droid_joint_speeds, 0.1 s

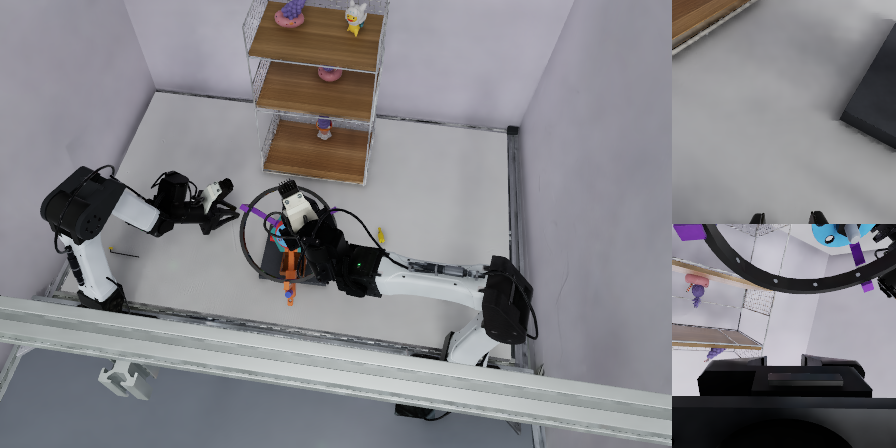R joints 79 82 64 7 47 -4, 201 -11 334, 84 53 -14, -54 81 -21, 31. L joints -18 102 31 34 33 18, 336 193 43, 46 -72 -52, -83 -56 4, 20. Camera -390 -180 1202, 53 7 -84, 15 -99 1

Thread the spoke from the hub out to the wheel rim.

[0.00, 0.00, 0.02, -0.03, -0.01, 0.03, 0.68, 0.12, -0.10, 0.12, -0.47, -0.14, -0.41, 0.80]
